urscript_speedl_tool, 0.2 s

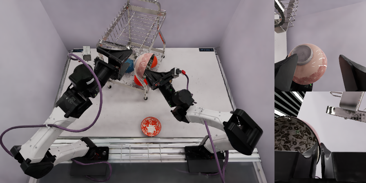R 23 589 454, -53 -43 73, -28 90 33, 5. L -55 485 436, 48 -2 87, 18 -98 -12, 84. Camera 969, -2 86 51, 100 3 0

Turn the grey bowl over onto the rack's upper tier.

speedl(in_tool([0.001, 0.003, 0.000, -0.02, -0.01, 0.00]), a=5) # right
rq_move(255) # right
speedl(in_tool([0.000, 0.000, 0.000, 0.00, 0.00, 0.00]), a=5) # left
rq_move(0) # left
